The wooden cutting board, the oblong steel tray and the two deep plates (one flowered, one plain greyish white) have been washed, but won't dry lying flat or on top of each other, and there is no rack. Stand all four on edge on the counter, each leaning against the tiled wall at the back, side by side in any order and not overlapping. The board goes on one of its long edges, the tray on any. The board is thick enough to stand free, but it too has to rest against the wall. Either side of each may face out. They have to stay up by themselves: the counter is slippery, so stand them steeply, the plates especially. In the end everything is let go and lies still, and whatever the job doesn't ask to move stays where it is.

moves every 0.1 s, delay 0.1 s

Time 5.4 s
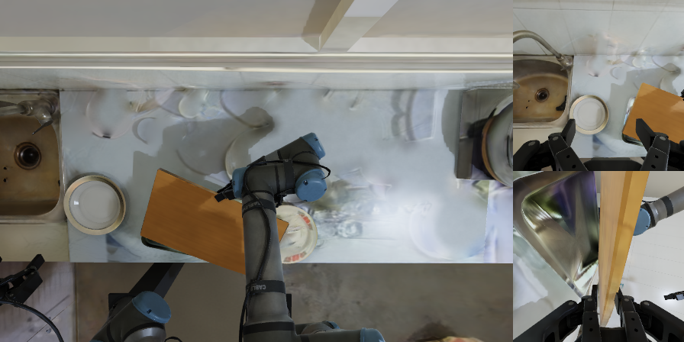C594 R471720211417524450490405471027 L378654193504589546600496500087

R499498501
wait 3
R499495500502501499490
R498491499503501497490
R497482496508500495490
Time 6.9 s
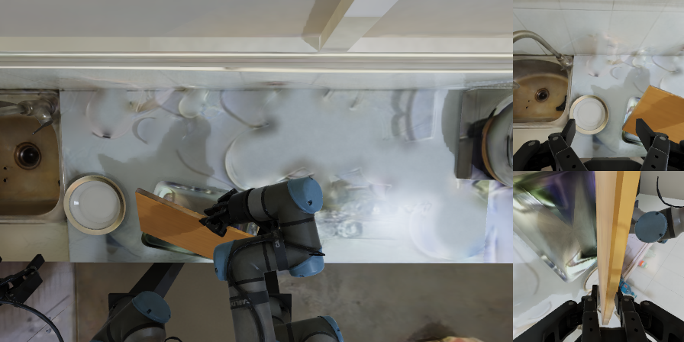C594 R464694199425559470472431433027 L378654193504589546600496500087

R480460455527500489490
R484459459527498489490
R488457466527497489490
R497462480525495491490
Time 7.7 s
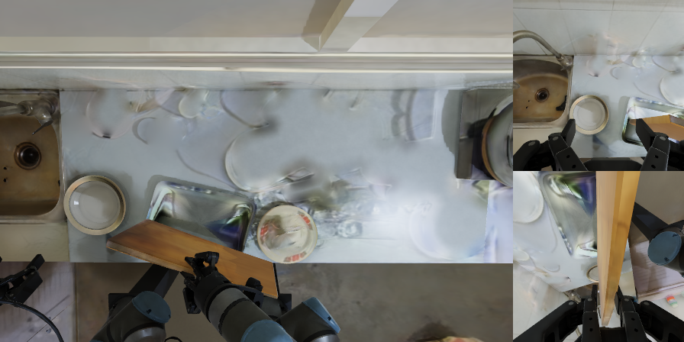C594 R460671181443581509471490405027 L378654193504589546600496500087

R537501538513491497490
R545500556508491498490
R548499564504490499490
R553498575501490500490
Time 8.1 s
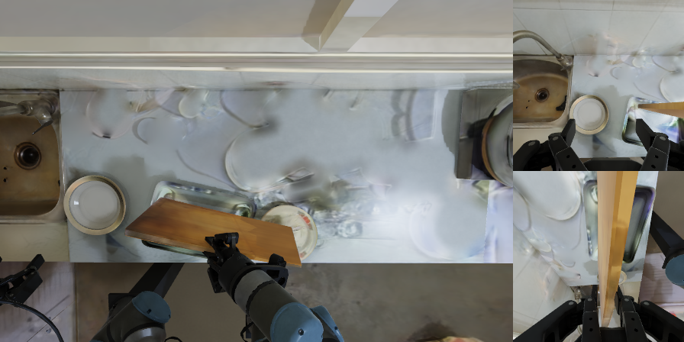C594 R474671195444582514482505402027 L378654193504589546600496500087

R554500575501490500490
R555503577501492501490
R554505577501492500490
R553511575500493500490
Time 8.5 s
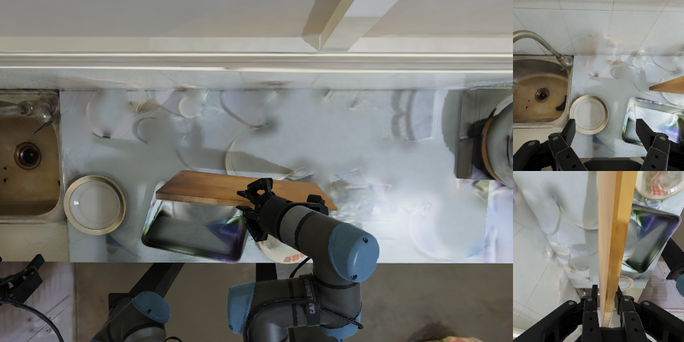C594 R492671222443582508493505400027 L378654193504589546600496500087

R551515573500494500490
R548521568500496500490
R545523566
R540524559
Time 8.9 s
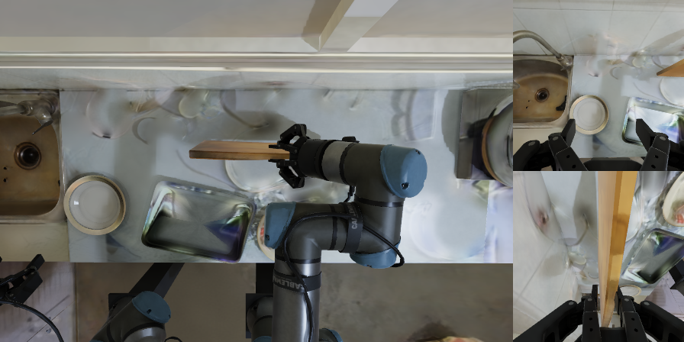C594 R510677248442582504500505400027 L378654193504589546600496500087

R537524554
R530522544
R526520538
R518515526
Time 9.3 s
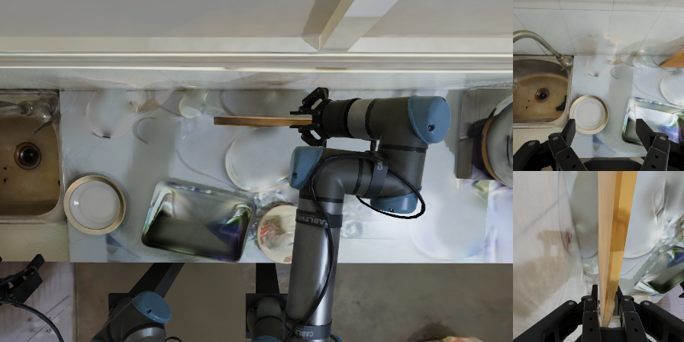C594 R522685267442582504500505400027 L378654193504589546600496500087

R513510518
R506505508
R504502504
hold
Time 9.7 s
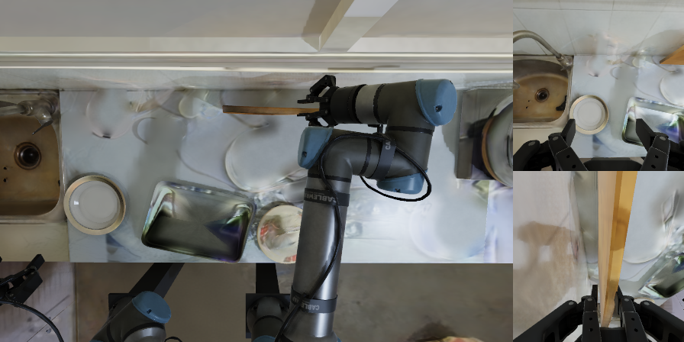C594 R526688273442582504500505400027 L378654193504589546600496500087

hold
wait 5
R500501499
R500501499500499499490
R500502498
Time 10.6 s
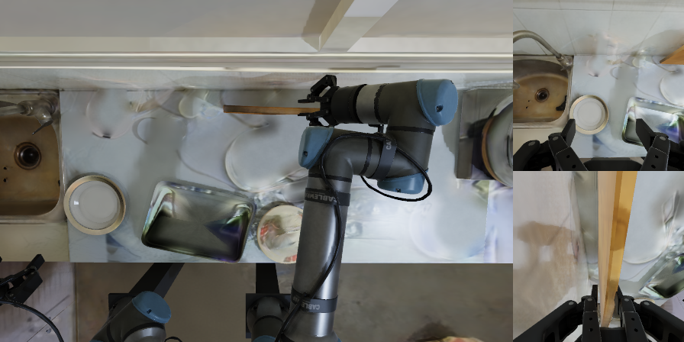C594 R526689273442582504500505400027 L378654193504589546600496500087

R500502497500500498490
R499502498
R499501497
R499500499
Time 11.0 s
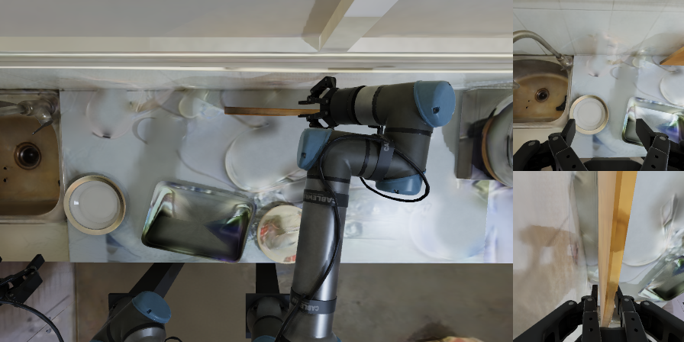C594 R526690272444583504501505400027 L378654193504589546600496500087

R499501499
R499501500
R499502499
R499503499
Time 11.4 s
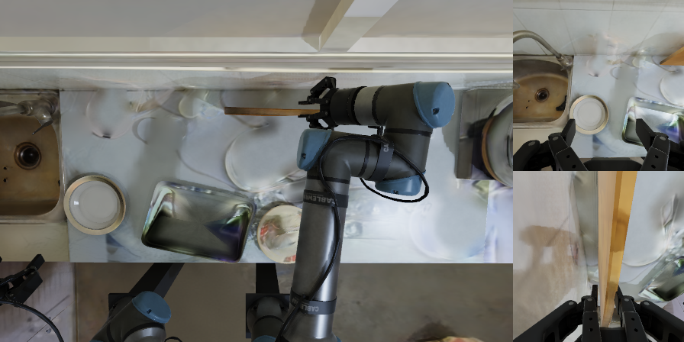C594 R526690272444583504501506400027 L378654193504589546600496500087

R499503499
R499502500
R499503499
R499503500
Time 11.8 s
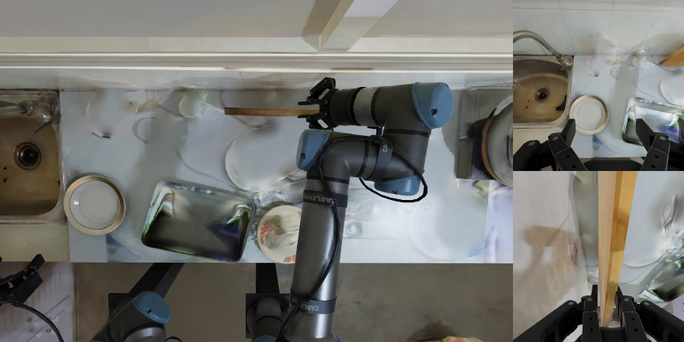C594 R526691272444583504501506400027 L378654193504589546600496500087

R499504499
R499504500
R499504499
R499503500
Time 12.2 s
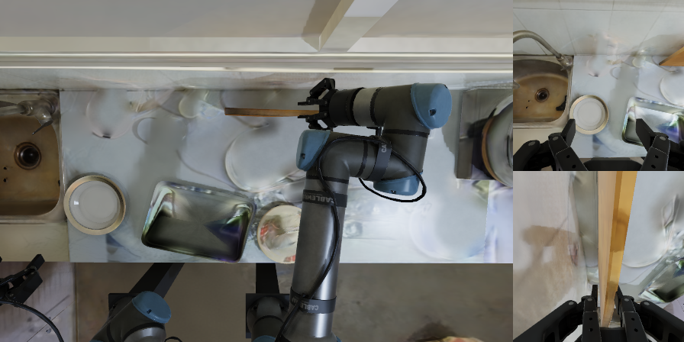C594 R526692272444583504501506400027 L378654193504589546600496500087

R499504499
R499504500
R499505500
R499504500
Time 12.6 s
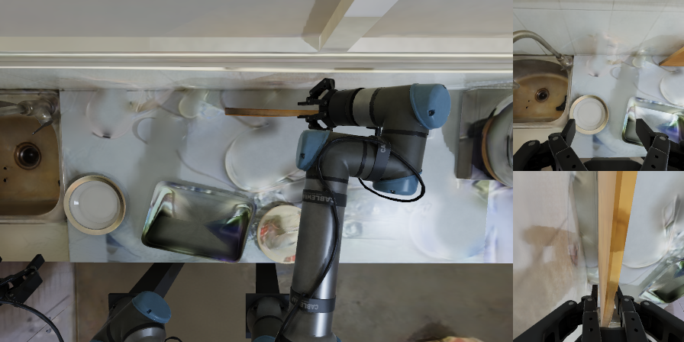C594 R526693272444583504501506400027 L378654193504589546600496500087

R499505499
R499504499
R499503499
R499503499
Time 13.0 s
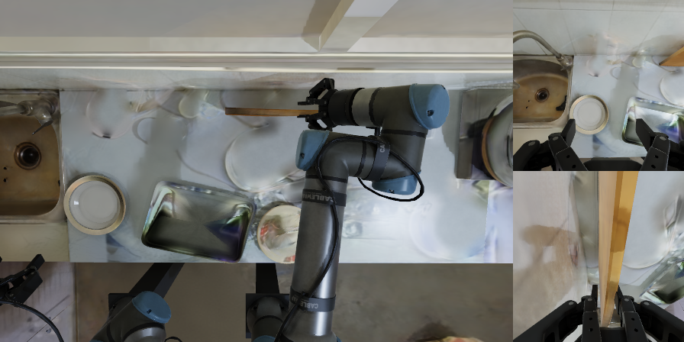C594 R526693272444583505501506400027 L378654193504589546600496500087

R499503499
R499503499
R499503499
R500500500
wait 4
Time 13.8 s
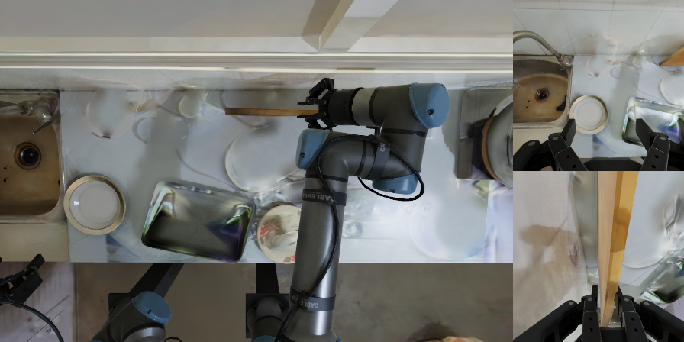C594 R526693272444583504501506400027 L378654193504589546600496500087

R500500501501500500518
R500500501501500500518
R500499500506500500518
R500498498510500500511
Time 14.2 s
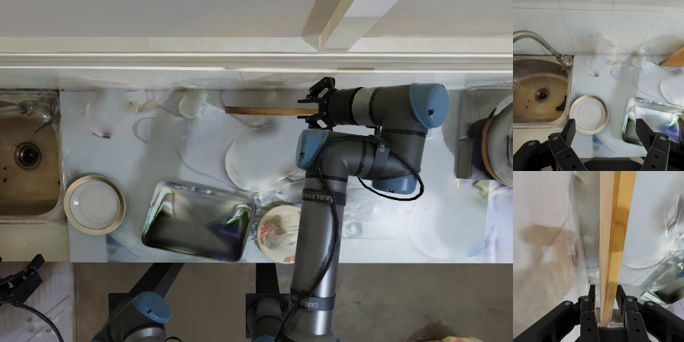C594 R526693273444583505501507400039 L378654193504589546600496500087

R500496500519500500500
R501494503525500500500
R501492507530500500500
R501492510531500500500
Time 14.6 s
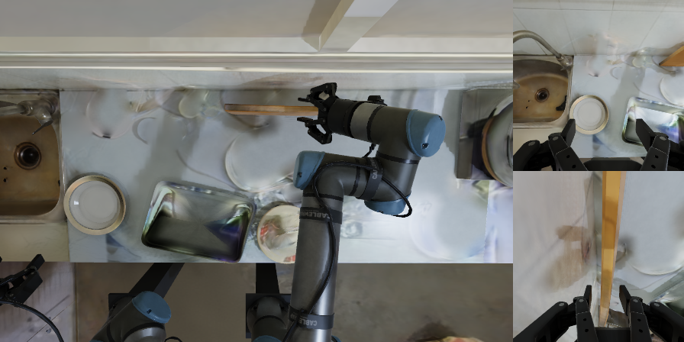C594 R526692273444579525501530405044 L378654193504589546600496500087

R501492515529500500500
R501494517527500500500
R501494519521500500500
R500498518517501500500
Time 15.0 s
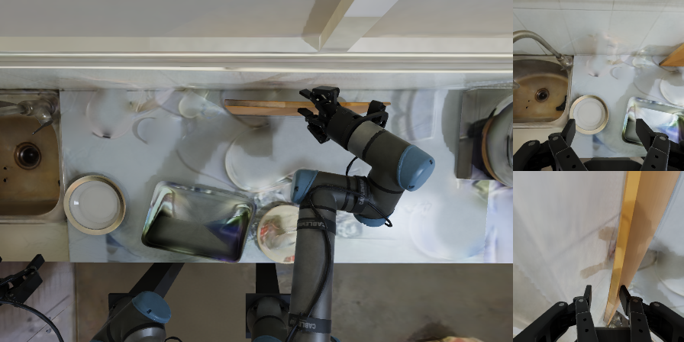C594 R526689279443565551501562422045 L378654193504589546600496500087

R500499515508501500500
R500500512504500500500
R500501509
R500500506
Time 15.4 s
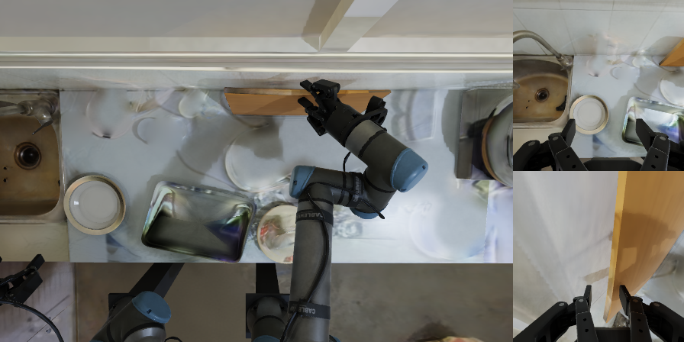C594 R526688284443559558500570429045 L378654193504589546600496500087

R500501502
hold
hold
hold
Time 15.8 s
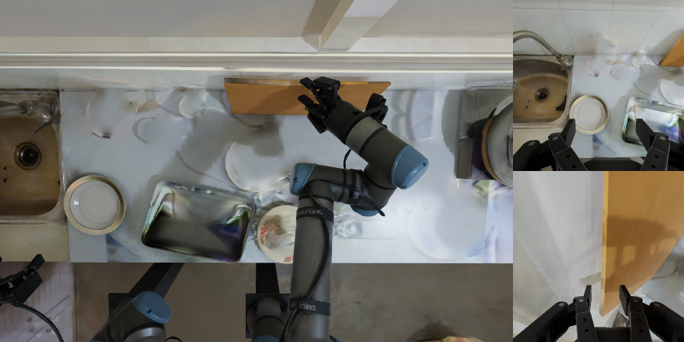C594 R526688285443559558501570429045 L378654193504589546600496500087

R500497494
R500494489
R500491473496500499500
R500491461493499499500
R500510448480498496495
R499529444470497494495
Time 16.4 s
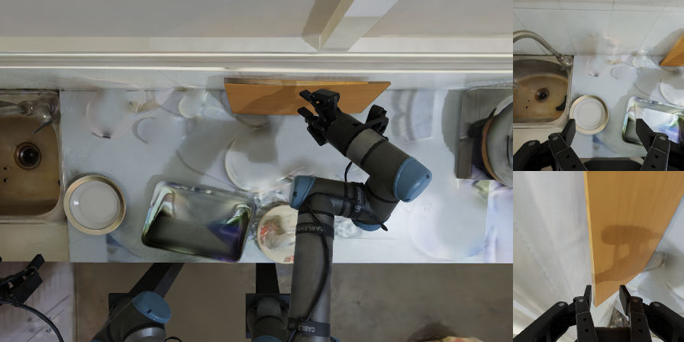C594 R526687275443563553502565424044 L378654193504589546600496500087

R499542441462497490493
R498541441462497489500
R498541441463497487495
R498541441463498487500
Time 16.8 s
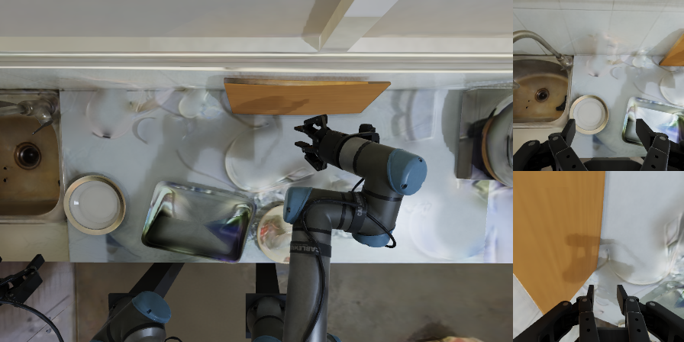C594 R526701254451586517511525404037 L378654193504589546600496500087

R498542442464499485500
R499543442464499483500
R499543442465498481500
R499542441465498480500
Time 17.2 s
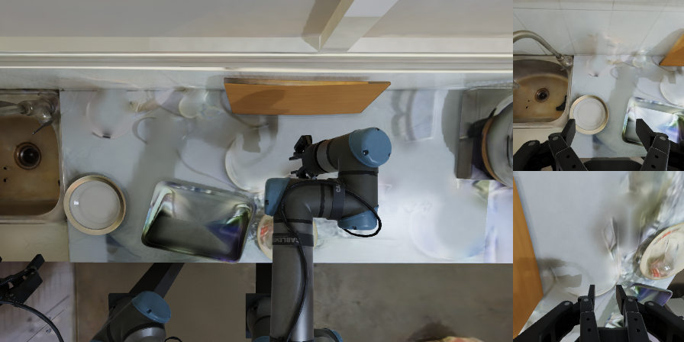C594 R525716233470592475513478403035 L378654193504589546600496500087

R499540443467498479494
R499539446469498479494
R499530459477498484493
R500521471484499488500
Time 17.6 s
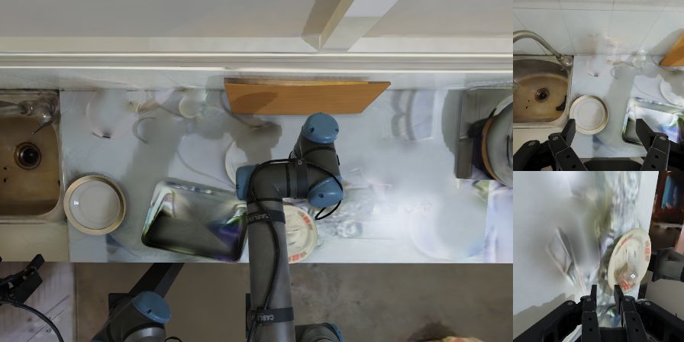C594 R525730213493579439504440420029 L378654193504589546600496500087

R500509487493499495500
R500504494497500497500
hold
hold
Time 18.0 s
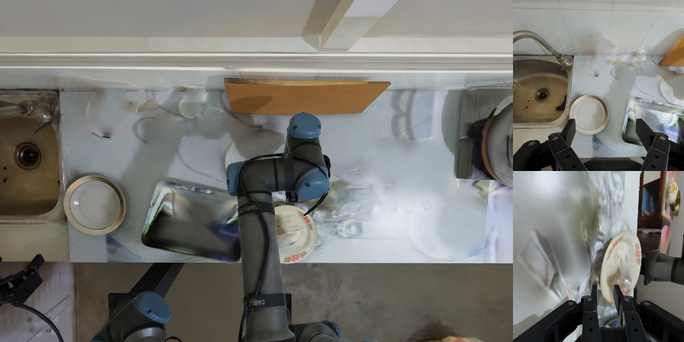C594 R525734208500573432500432427027 L378654193504589546600496500087

hold
hold
R501503497
R501505495
R501511489
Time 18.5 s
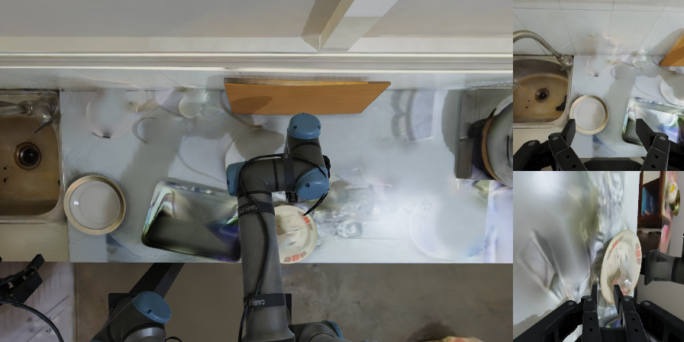C594 R525735207500573432499432427027 L378654193504589546600496500087

R501515485
R501519481
R501520481
R501518484
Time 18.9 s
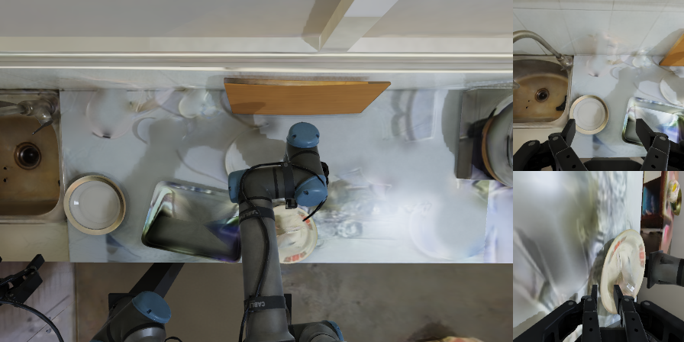C594 R525741202500573432499432427027 L378654193504589546600496500087

R500515486
R500509491
R500506493
R500503496500500500473
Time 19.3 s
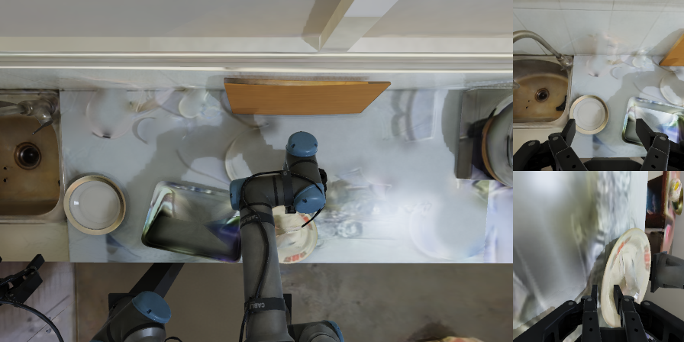C594 R526746197500573432499432427027 L378654193504589546600496500087

R500503497500500500473
R500501499500500500475
R500500500500500500490
hold
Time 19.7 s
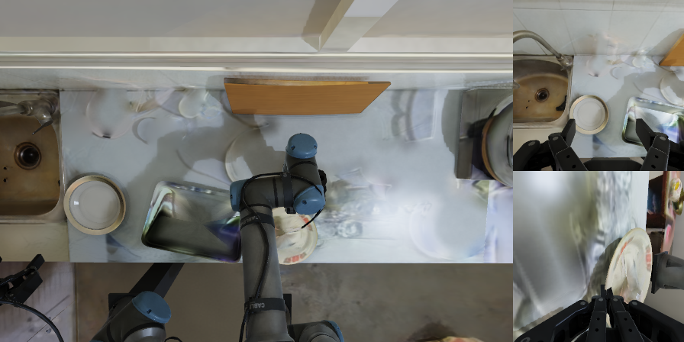C594 R526747196500573432500432427003 L378654193504589546600496500087

hold
R503496503502500500500
R506493506504500500498
R515482515508500500498
R522475522511500500498
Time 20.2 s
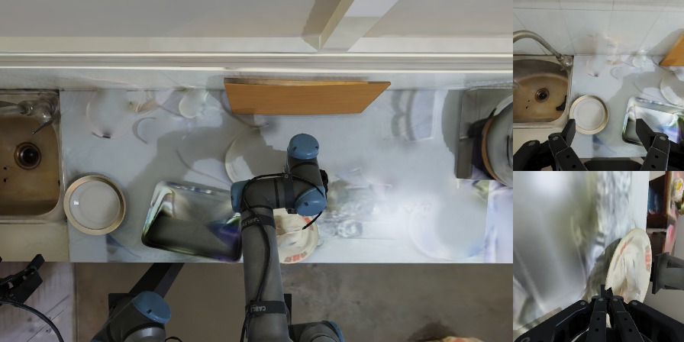C594 R527745197500575434500434425003 L378654193504589546600496500087

R532463532516500500498
R537458537519500500498
R544455542521500500498
R546456543522500500498
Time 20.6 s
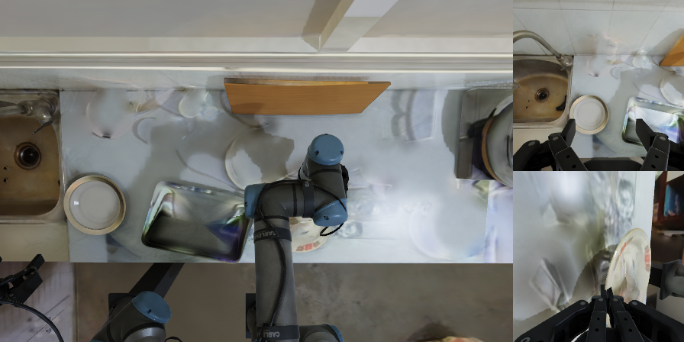C594 R538733208499586450500450414003 L378654193504589546600496500087

R549462545522500500498
R550465546522500500498
R554473548522500500498
R556476549522500499498
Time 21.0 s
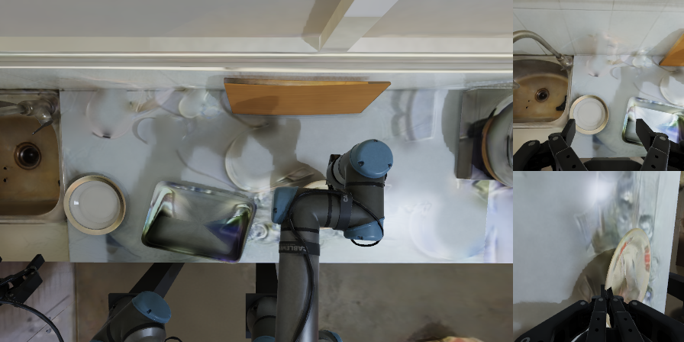C594 R555720225499597475500475403003 L378654193504589546600496500087

R558481550522500499498
R557483550521500500498
R558484550522500500498
R558483550522500500498
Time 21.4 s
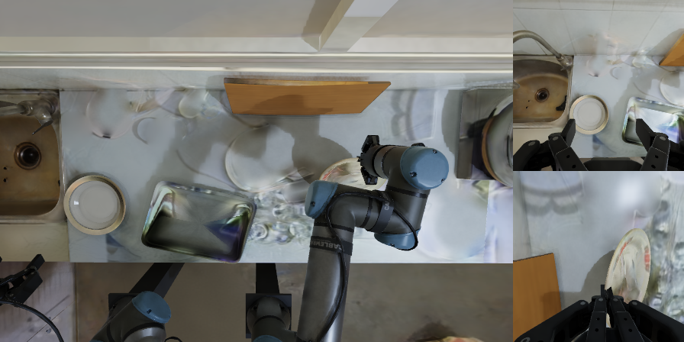C594 R575712243499600502500502400003 L378654193504589546600496500087

R558484550522500499498
R559483550521499500498
R558484550521500500498
R559483550521500500498
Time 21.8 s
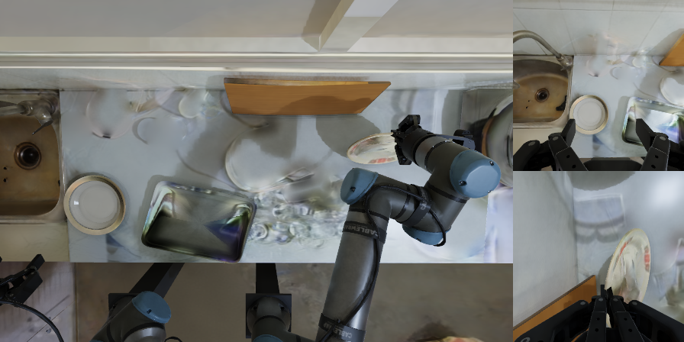C594 R595706262499596529501529404003 L378654193504589546600496500087

R555486549522500499498
R554487548522500499498
R536498542521500499498
R521507538520500500498
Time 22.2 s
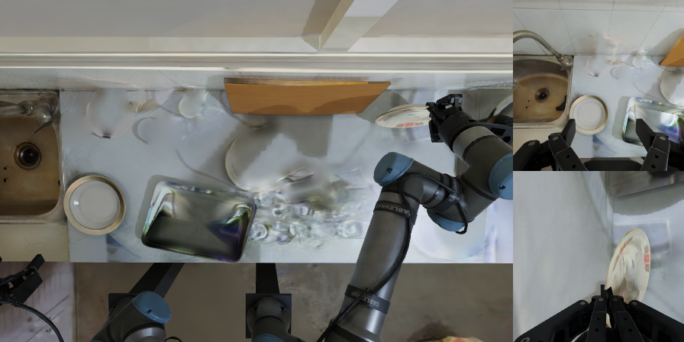C594 R614701280500584554501554416003 L378654193504589546600496500087

R505513526515500500498
R503511517510500500498
R501506506504500500498
R501503503
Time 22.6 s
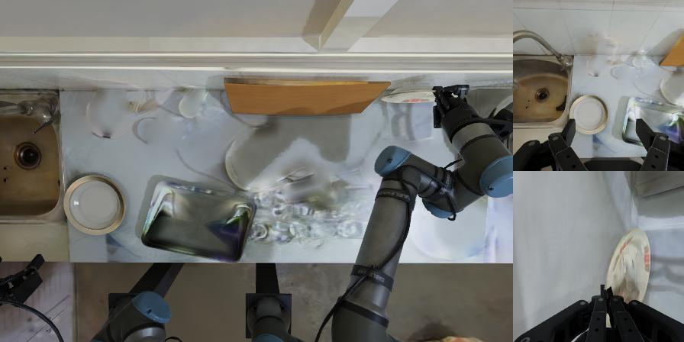C594 R618704289500574568501568426003 L378654193504589546600496500087

hold
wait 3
R501502500
R500502500
R500503501
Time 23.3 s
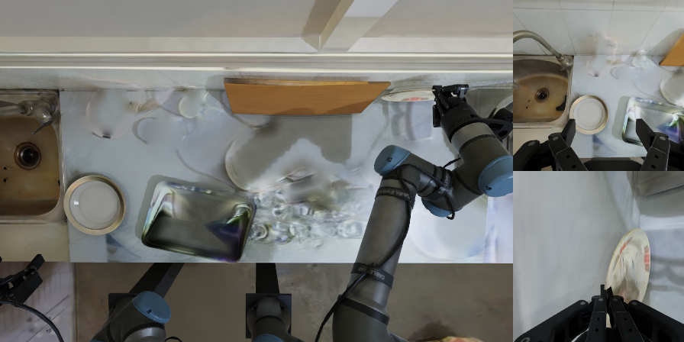C594 R618705289499573568501568427003 L378654193504589546600496500087

R500503501
R500503501
R500502500
R499502500
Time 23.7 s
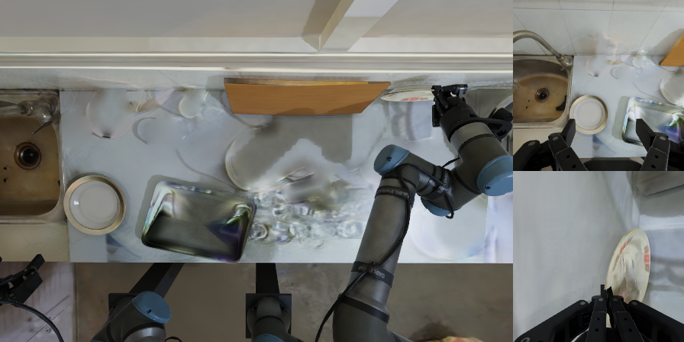C594 R618705290499573568501568427003 L378654193504589546600496500087

R499503500
R499503500
R500504500
R500504500
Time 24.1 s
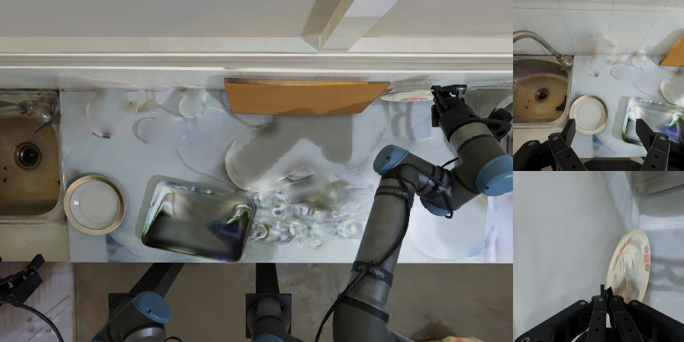C594 R618706290499573568501568427003 L378654193504589546600496500087

R500504500
R500500500
hold
hold
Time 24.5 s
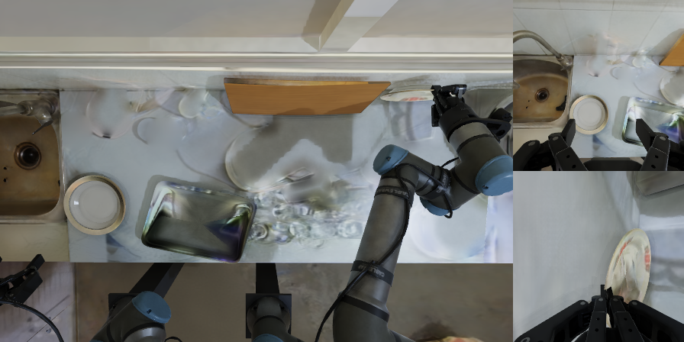C594 R618706290499573568501568427003 L378654193504589546600496500087

hold
hold
R500500500500500500520 L501507503497505504500
R500499499500500500520 L501515506495510508500
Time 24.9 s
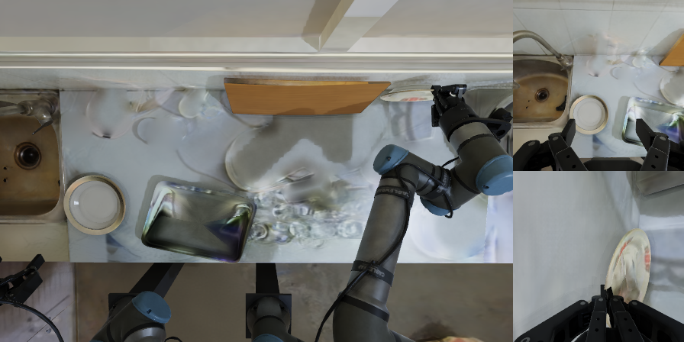C594 R618706290499573568501568427003 L378654193503589545600496500087

R500498498500500500521 L503534514488523516490
R500496497500500500508 L504547518483532522490
R500490491 L506558523477541524482
R500485486 L505559523476542523491
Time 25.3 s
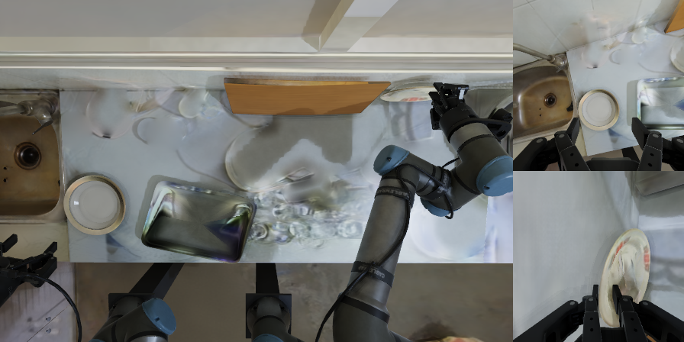C594 R618706289499573568501568427024 L379666198496595531594514470078

R500473475 L505560524473544519484
R500465468 L506559525472544517491
R500458463 L506559525469544512484
R500458463 L506560524468544509491
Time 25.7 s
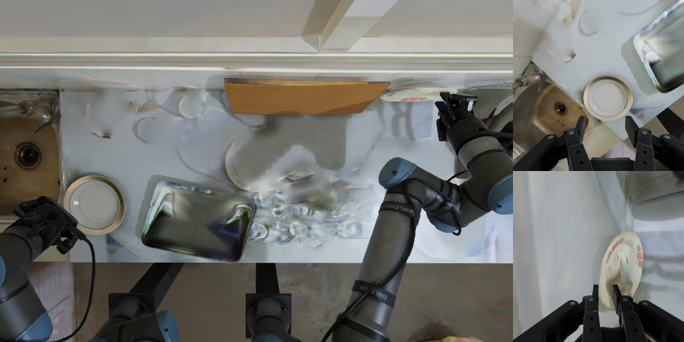C594 R618696280499573568501568427024 L381688206482598503560513421062

R499460464 L505559524466544505484
R499461464 L506559524465543503491
R499471473 L506559525463541499484
R500479481 L506559524462540496491
